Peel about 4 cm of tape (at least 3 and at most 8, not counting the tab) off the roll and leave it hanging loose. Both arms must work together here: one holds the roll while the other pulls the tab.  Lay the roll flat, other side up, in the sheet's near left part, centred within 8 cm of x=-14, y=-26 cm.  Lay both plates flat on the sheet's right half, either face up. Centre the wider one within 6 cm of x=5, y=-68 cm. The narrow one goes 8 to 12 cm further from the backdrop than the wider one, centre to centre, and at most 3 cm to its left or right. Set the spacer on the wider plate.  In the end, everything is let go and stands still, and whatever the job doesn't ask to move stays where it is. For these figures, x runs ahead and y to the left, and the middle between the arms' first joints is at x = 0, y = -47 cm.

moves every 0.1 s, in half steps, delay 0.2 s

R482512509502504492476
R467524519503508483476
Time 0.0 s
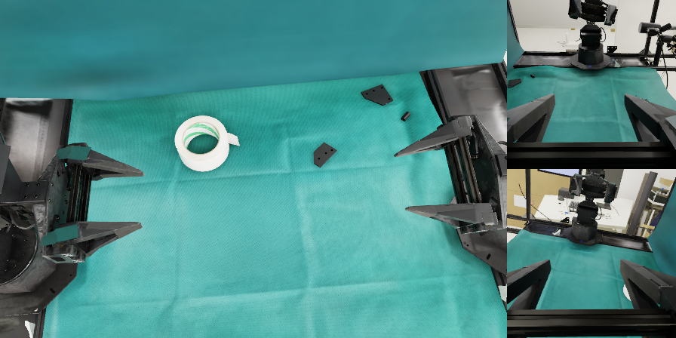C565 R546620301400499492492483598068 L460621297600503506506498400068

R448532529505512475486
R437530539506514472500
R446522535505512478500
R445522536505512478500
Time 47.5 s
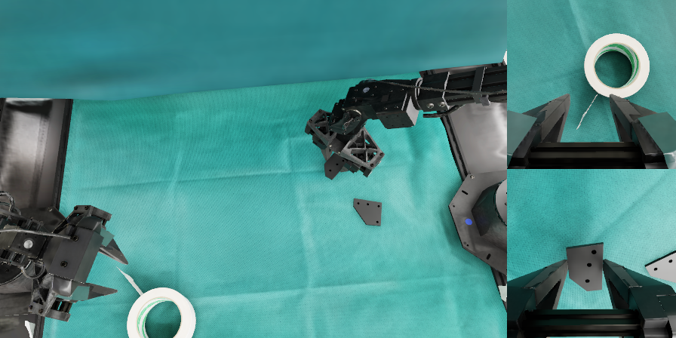C565 R541687336502600499574498433034 L446654277555582485474500404037

R522488421502484503490
R515488447501488504490
R515490447499488503490
R520492439499486503490
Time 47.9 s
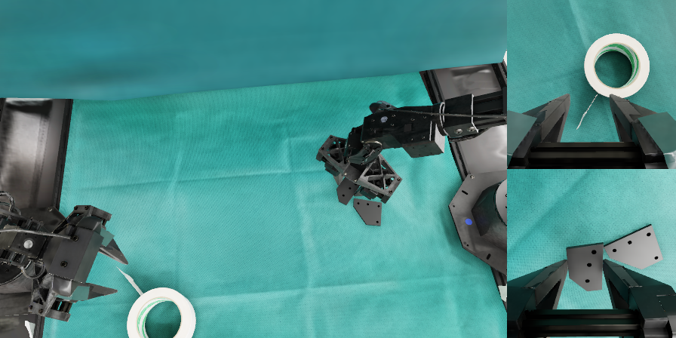C565 R546686322501600499580499440034 L446654277555582485474500404037

R523492423501482502490
R514492441501486502490
R516492444501484502490
R520494439501482502490
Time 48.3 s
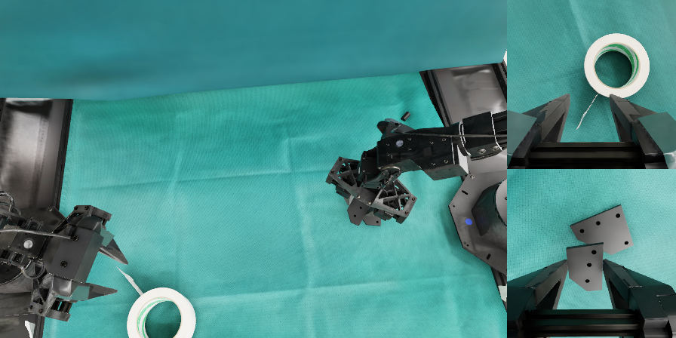C565 R549686312501600499584499446034 L446654277555582485474500404037

R525494424499478503490
R516494444499482503490
R515500450499484503490
R515508454500486500490
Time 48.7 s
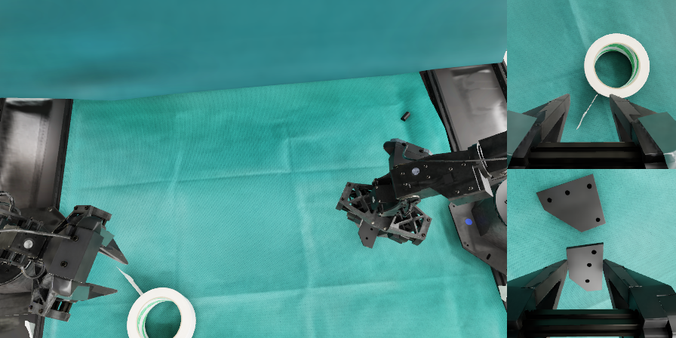C565 R553686301500600499590499456034 L446654277555582485474500404037

R515510450500484500490
R510506465500490500490
R507514478500494500490
R504522488
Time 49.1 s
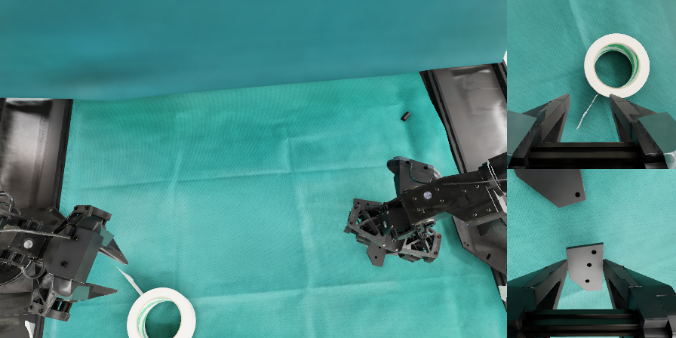C565 R556687294500600499593500464034 L446654277555582485474500404037

R504524488500496500490
R504522488
R503520493
R502520496
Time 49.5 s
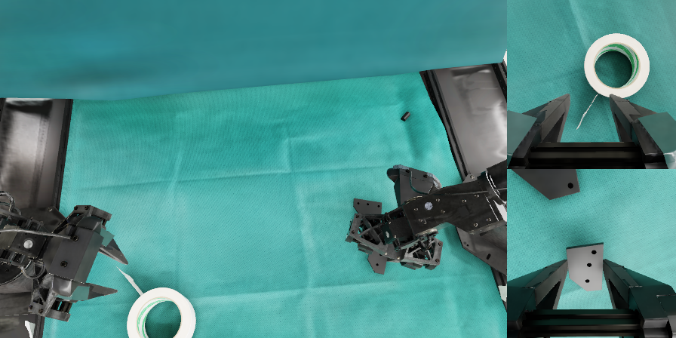C565 R556690292499600499594500465034 L446654277555582485474500404037

R502518499
R502516499
R502512499
R502510499
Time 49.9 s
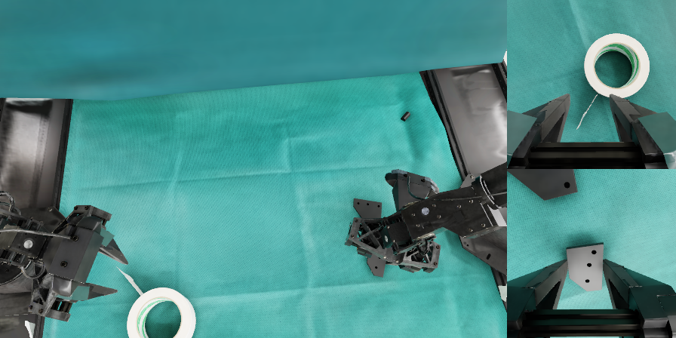C565 R556693292499600499594501465034 L446654277555582485474500404037

R503506498
R503504498
R503502498501500497514
R502504499501498497514
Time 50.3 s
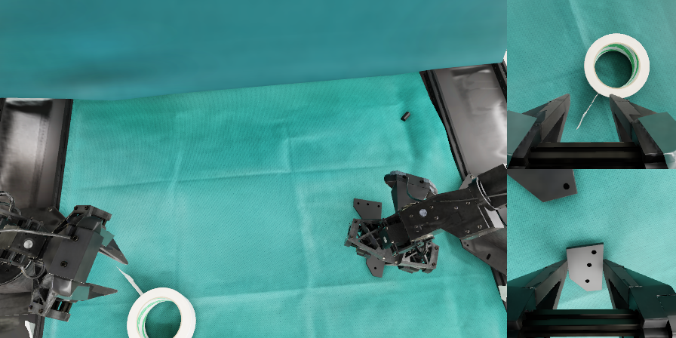C565 R556694292499600499594501465034 L446654277555582485474500404037

R502502499501500497512
R502500499
hold
hold
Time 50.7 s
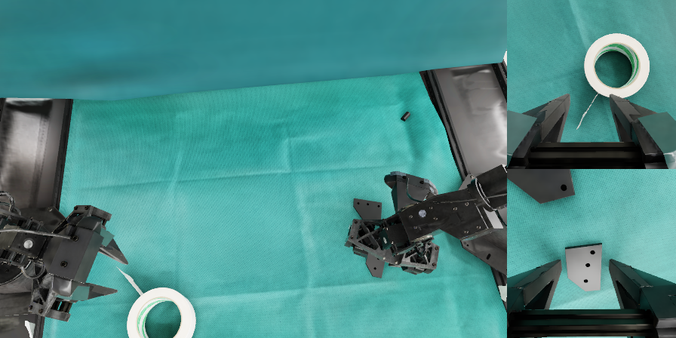C565 R557694292500600499594500465046 L446654277555582485474500404037

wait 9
R501482509
R506466517
R510456541499504503485
R514458565499508503485
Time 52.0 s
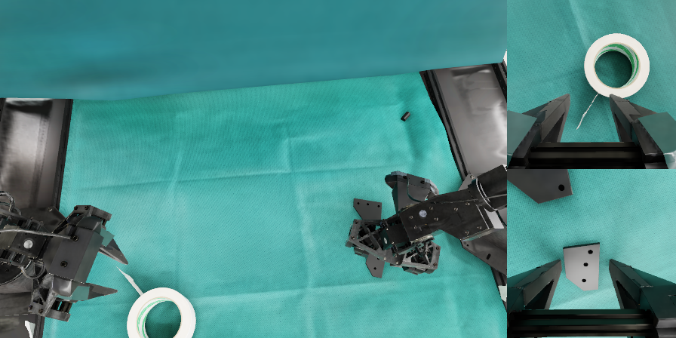C565 R557693292501600500594499465046 L446654277555582485474500404037

R514472555501508502491
R518486560500508500500
R522496570500508500500
R521498584499514498500
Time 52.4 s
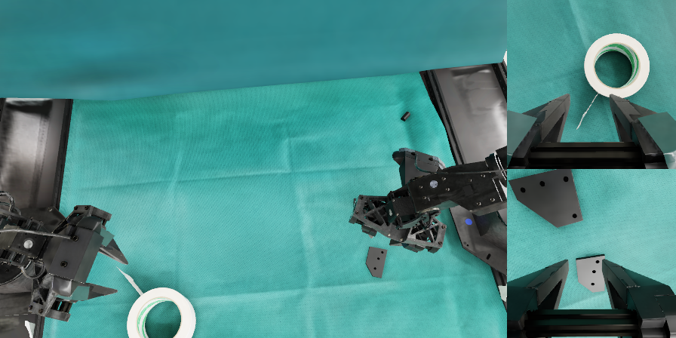C565 R558687301499600499593500462032 L446654277555582485474500404037

R521500587499516498500
R521500584499516498500
R523498583500516500500
R529498581500516500500
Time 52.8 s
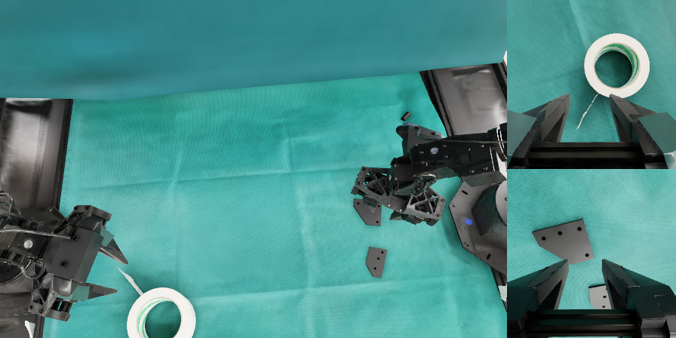C565 R560687316500600499589500454032 L446654277555582485474500404037

R534500581502516499500
R537500579502516499500
R542500575500516500500
R546498575500516500500
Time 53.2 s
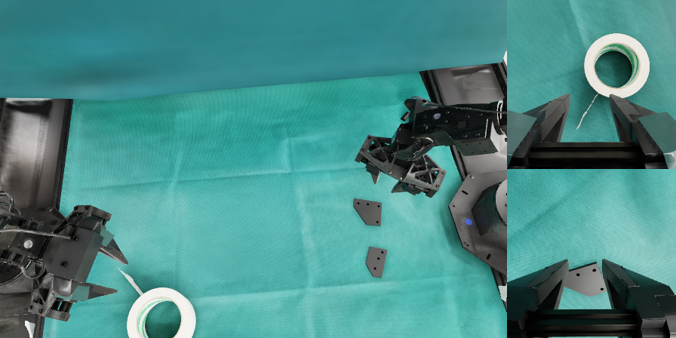C565 R565686330499600500584500446032 L446654277555582485474500404037

R547498572500516500500
R547500572500514500500
R544498574500512500500
R542498575500512500500
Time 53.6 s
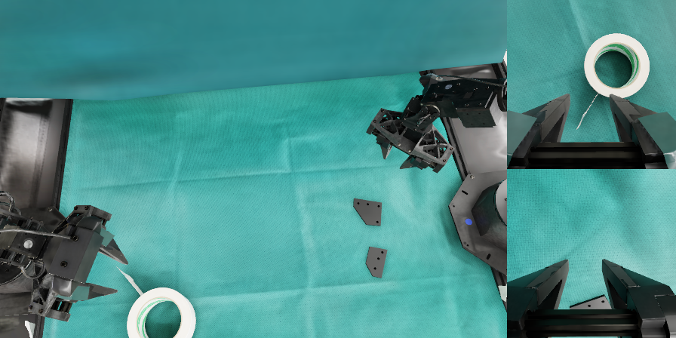C565 R572686343500600500579500438032 L446654277555582485474500404037

R538498576500510500500
R533498579500508500500
R530498578
R521498553
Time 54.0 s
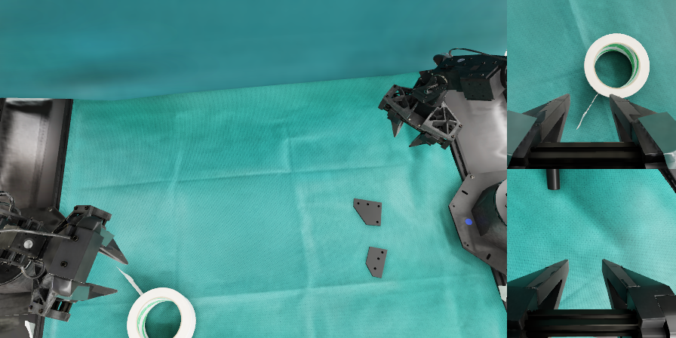C565 R579686358500600499575500434032 L446654277555582485474500404037

R518502546
R516504542
R515504545
R515502541
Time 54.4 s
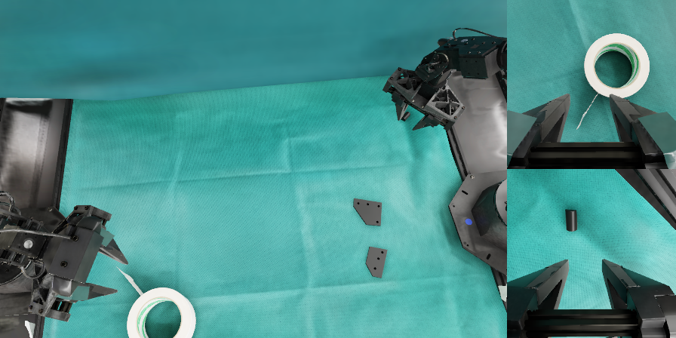C565 R581687365500600499574499433032 L446654277555582485474500404037

R510500534
R508498523
R508500519
R506504517
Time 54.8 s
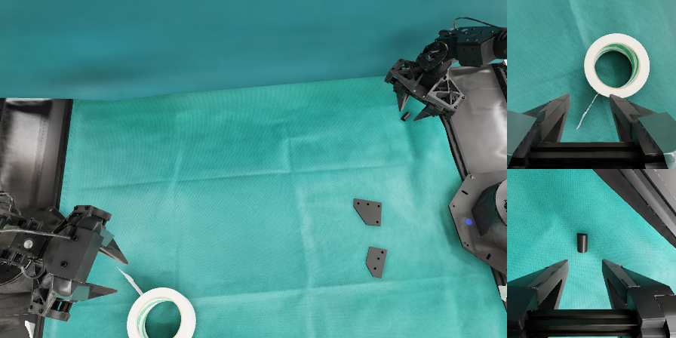C565 R583687370500600499574499433032 L446654277555582485474500404037

R508506519
R508506519
R507506522
R505502518
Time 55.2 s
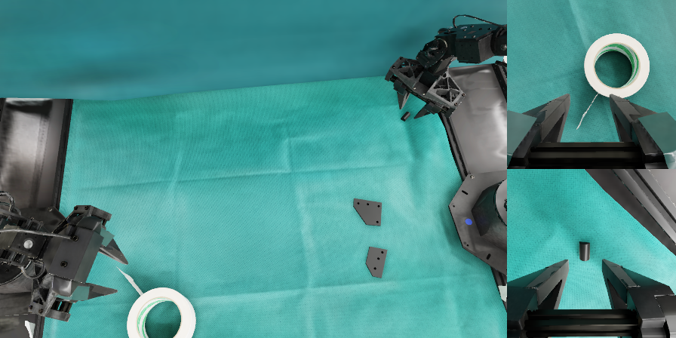C565 R584688372500600498574499433032 L446654277555582485474500404037

R503498512
R503496508
R503496508
R502498506
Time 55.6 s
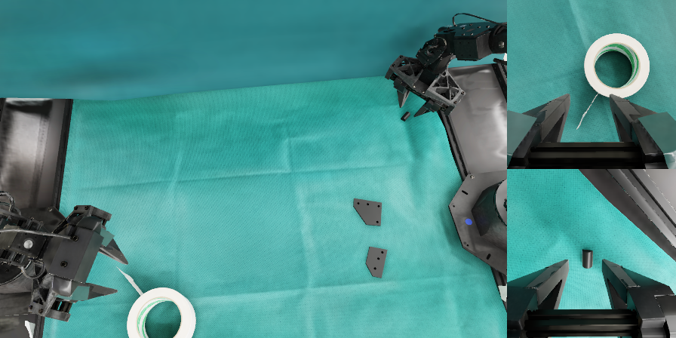C565 R585689373500600498574499433032 L446654277555582485474500404037

R502498506
R502498506
R501498504
hold
hold
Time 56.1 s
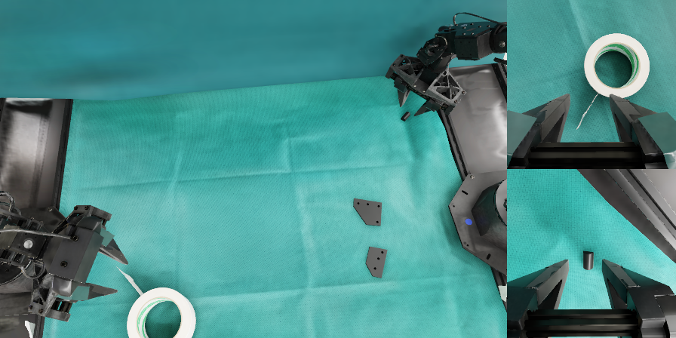C565 R585689374500600499574499433032 L446654277555582485474500404037

hold
R497504495500502500500
R494508487
R494508487
R495514484
R496518486
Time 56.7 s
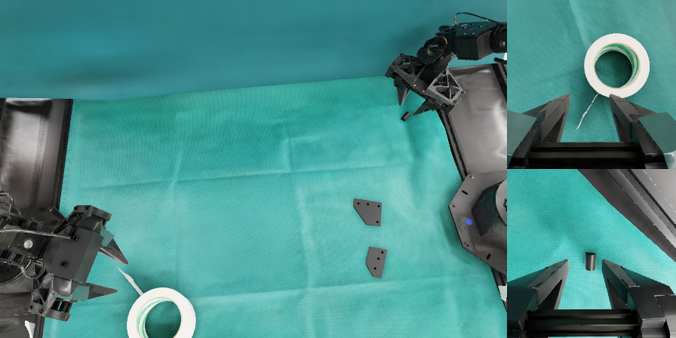C565 R584689374499600500574501432032 L446654277555582485474500404037

R497516485
R498518487
R500520486
R500518486
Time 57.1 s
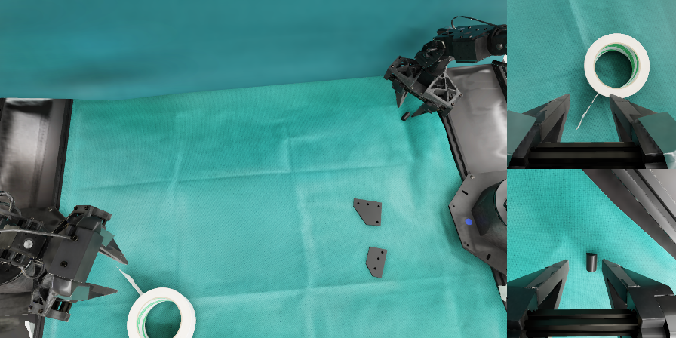C565 R584691374499600501574501432032 L446654277555582485474500404037

R498516487
R500518488
R500516486
R500512486
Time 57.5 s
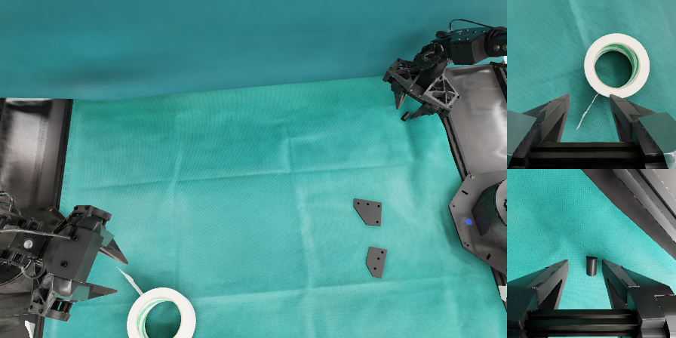C565 R584693374499600501574501432032 L446654277555582485474500404037

R501508487
R501508487
R500506486
R500506486
R499504491
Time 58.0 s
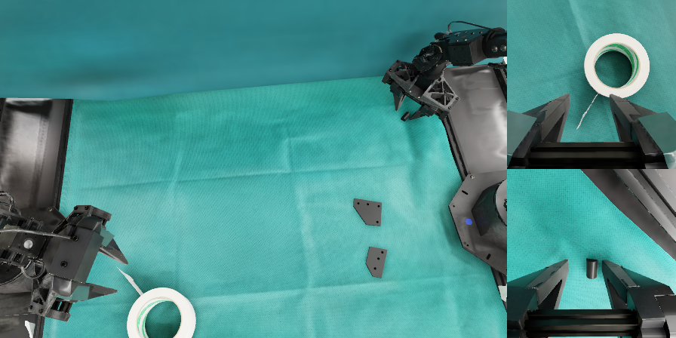C565 R584694373499600500574501432032 L446654277555582485474500404037

R500504493
hold
hold
hold
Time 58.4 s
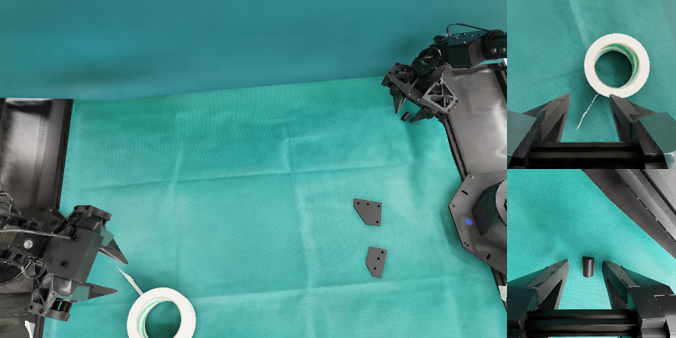C565 R584694373500600499574500432032 L446654277555582485474500404037

hold
R500500500500502500468
R501500502500502500468
R501500502500500500483
R500500500500500500491
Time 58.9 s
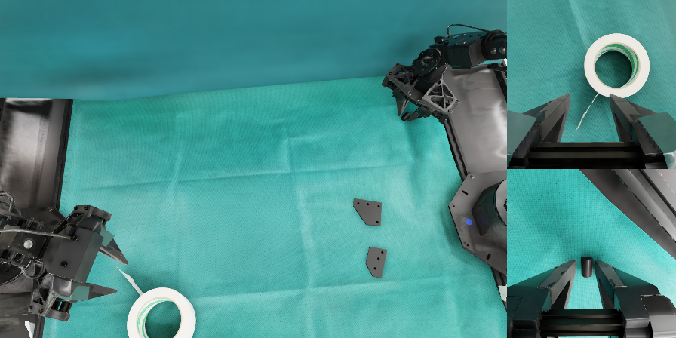C565 R584694372500600499573500432010 L446654277555582485474500404037

R500500500500500500491
R500500500500500500491
R500476500
R499452503
R489430490
R480420484504504502491
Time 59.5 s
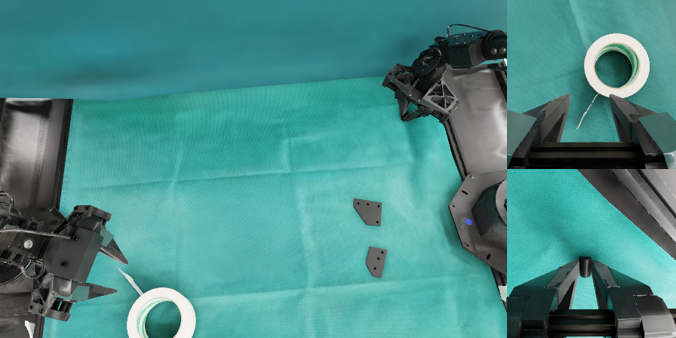C565 R584691371501600497573498432010 L446654277555582485474500404037

R468440461506504501491
R461462444504504502491
R462478439
R465490432
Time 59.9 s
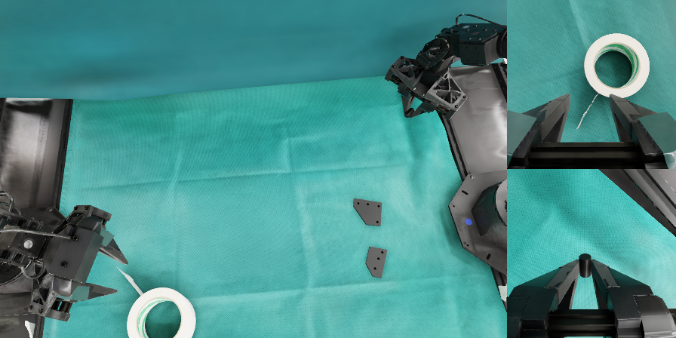C565 R580683365500600499571499430010 L446654277555582485474500404037

R464496430
R462500424
R471500445
R472500446
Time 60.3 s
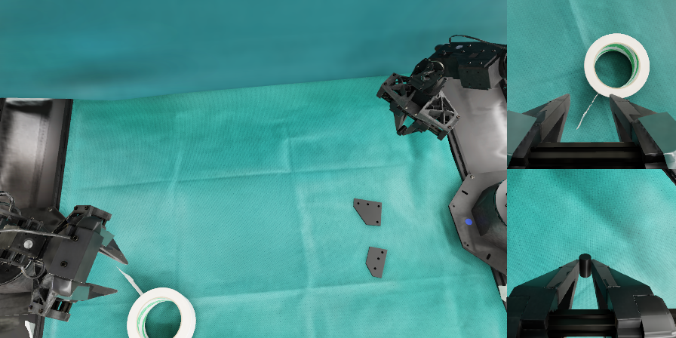C565 R574682352500600498571499429010 L446654277555582485474500404037

R471502440
R463502429
R470500443
R473500444501496502491
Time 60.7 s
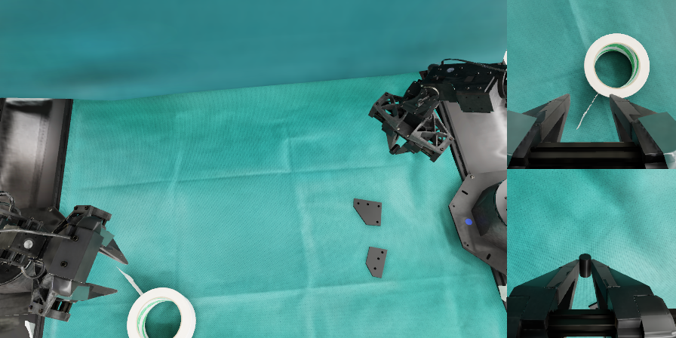C565 R568683342500600499571499429010 L446654277555582485474500404037

R471500440503496501491
R462502427503494501491
R470502443500494500491
R472508446
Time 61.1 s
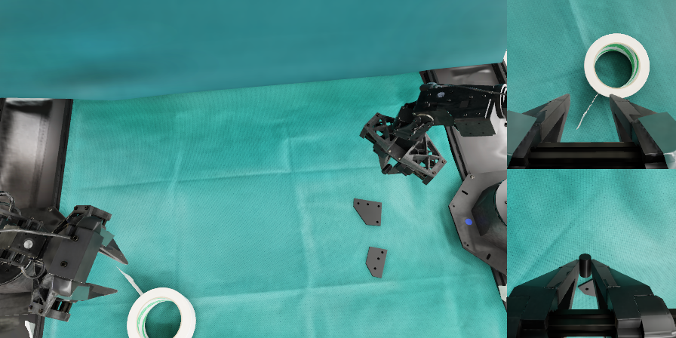C565 R563683331500600499572500430010 L446654277555582485474500404037

R474512450
R471514448500496500491
R476508463
R480514477
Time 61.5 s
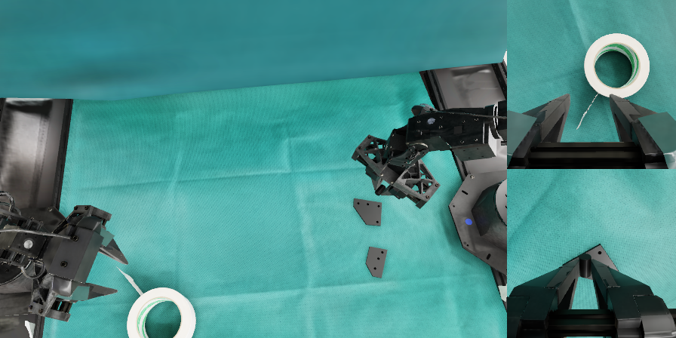C565 R559685321500600499573499432010 L446654277555582485474500404037

R484520487
R485522488
R490520488
R493514493
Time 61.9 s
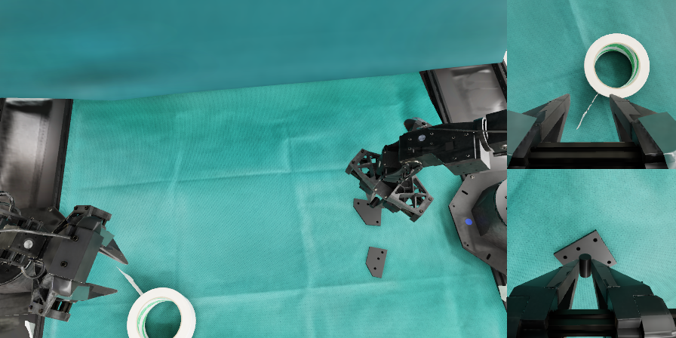C565 R556688317500600499574500433010 L446654277555582485474500404037

R498514497
R499514498
R502518499
R503518498
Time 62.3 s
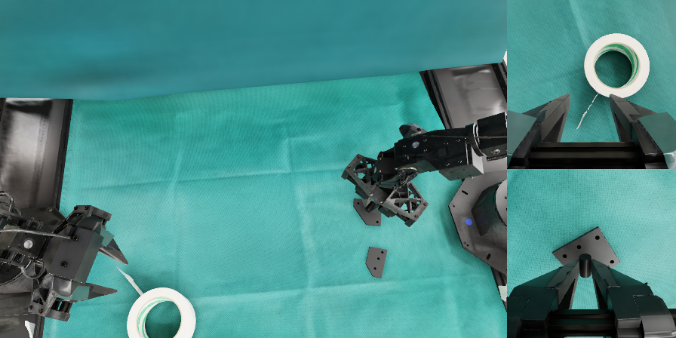C565 R555690317499600499574500433010 L446654277555582485474500404037

R503516498
R503512498
R503508498
R503504498
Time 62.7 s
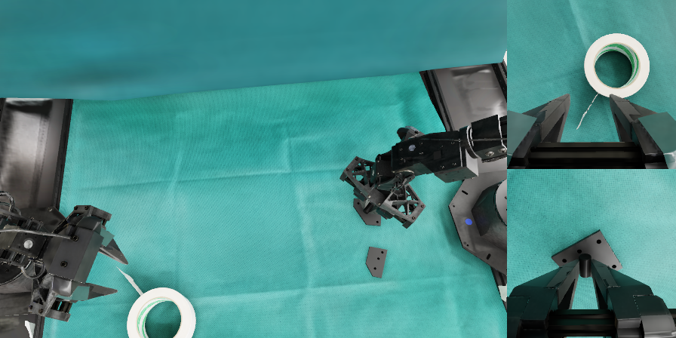C565 R555693317499600499574500433010 L446654277555582485474500404037

R503502498
R503502498
R503502498
R504502499
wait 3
R502502499500500500518
R502502499500500500518
R500500500500500500513
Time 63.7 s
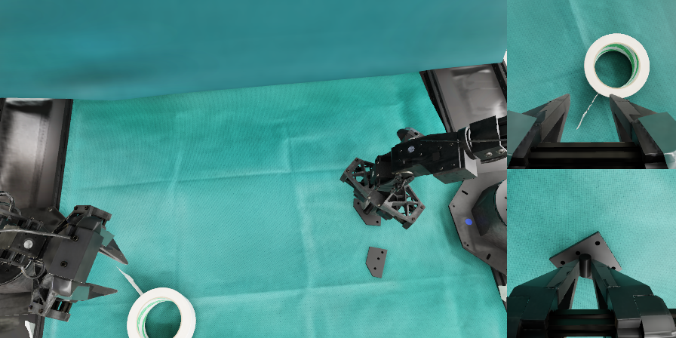C565 R556693316499600499574500432013 L446654277555582485474500404037

hold
hold
hold
hold
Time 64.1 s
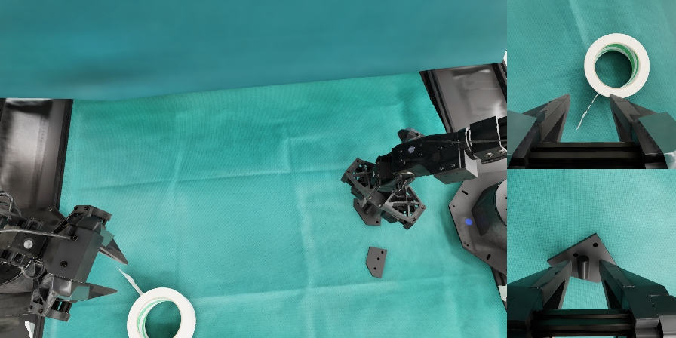C565 R556694316500600499574499432026 L446654277555582485474500404037

R498482501
R498466501
R494442502
R489428502
R491420504
R492418503
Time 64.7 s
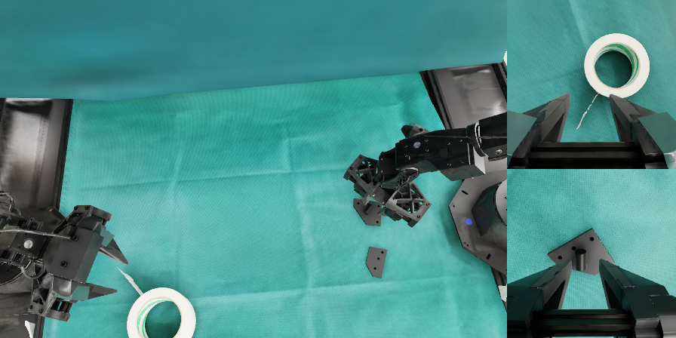C565 R557687316501600499574498432026 L446654277555582485474500404037

R492428503
R492436503
R492458503
R492476503
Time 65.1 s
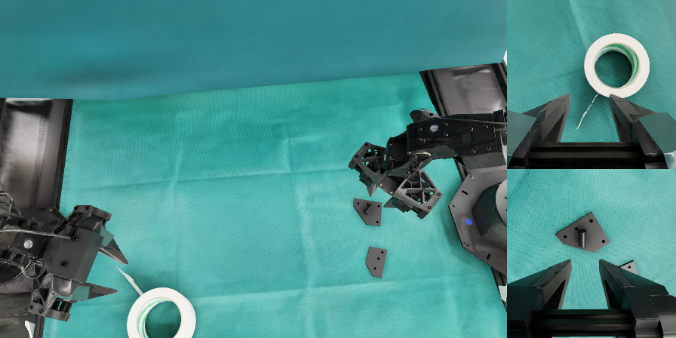C565 R557675316501600498574498433026 L446654277555582485474500404037

R492488503
R491490504
R491490504
R495494503
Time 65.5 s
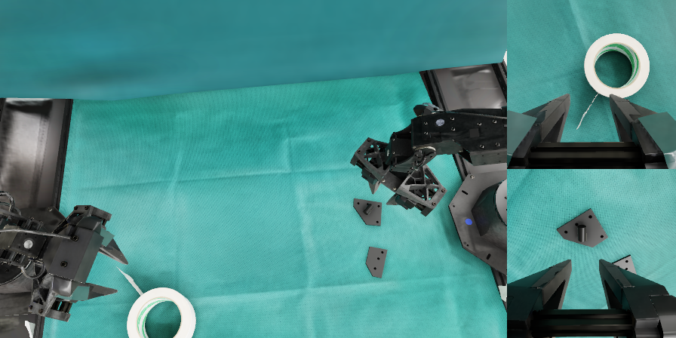C565 R556673316501600499574498433026 L446654277555582485474500404037

R497496502
R497498502
hold
hold
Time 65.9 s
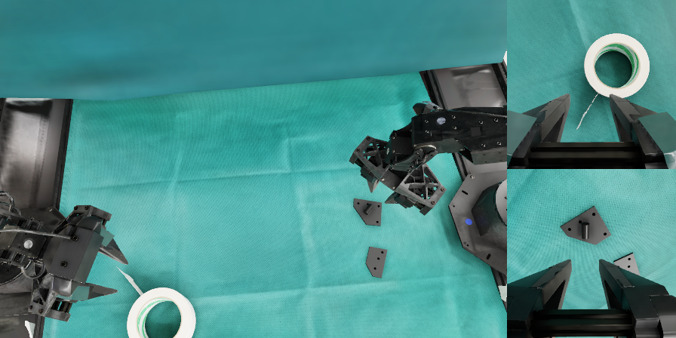C565 R556672316500600499574500433026 L446654277555582485474500404037

hold
hold
hold
hold
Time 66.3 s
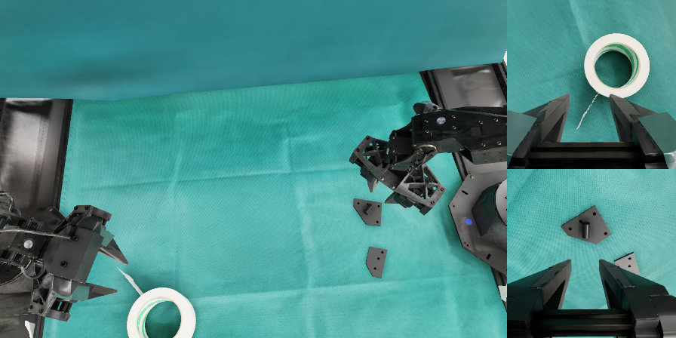C565 R556672316500600499574500433026 L446654277555582485474500404037

hold
hold
hold
hold
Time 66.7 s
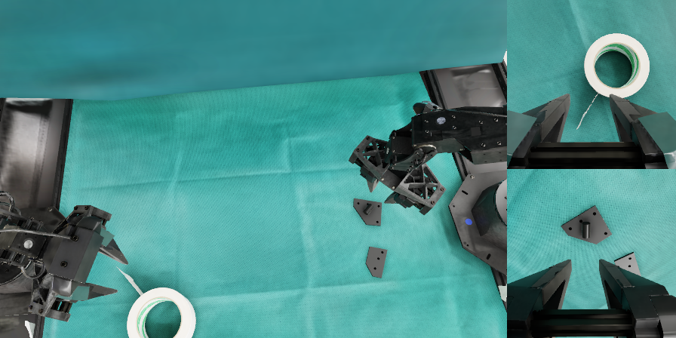C565 R555672316499600499574500433026 L446654277555582485474500404037

hold
hold
hold
hold
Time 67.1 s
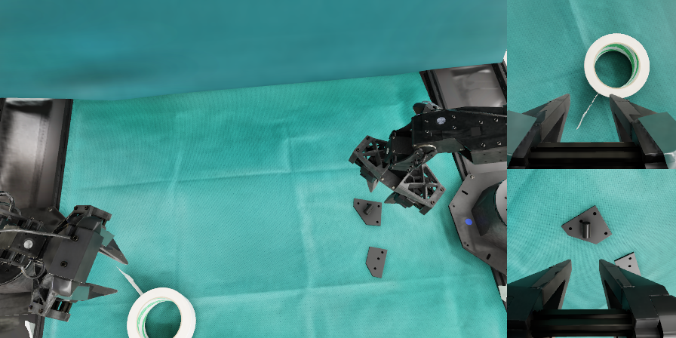C565 R555672316499600499574500433026 L446654277555582485474500404037

done
